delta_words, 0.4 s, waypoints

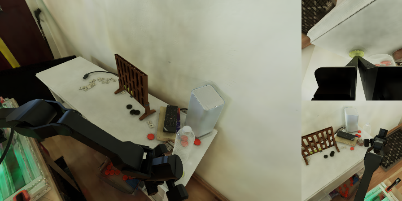R 100 567 213, 64 73 24, -33 -2 94, 0. Camera 586, 0 69 73, 100 0 0

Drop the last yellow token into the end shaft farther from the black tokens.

R left 8 down 2 near 4 tipleft 1
